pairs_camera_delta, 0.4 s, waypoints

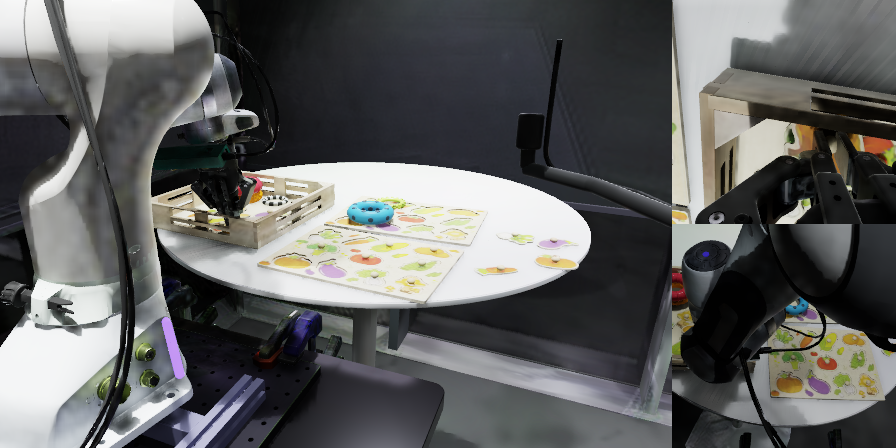R -199 -5 1038, 15 89 42, -93 -1 37, 12. Camera 371, 0 -94 -33

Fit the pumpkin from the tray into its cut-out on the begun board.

position x=+5 y=-91 z=-39 rotation rx=-6.0 ry=-14.3 rz=-5.5 grip=-12
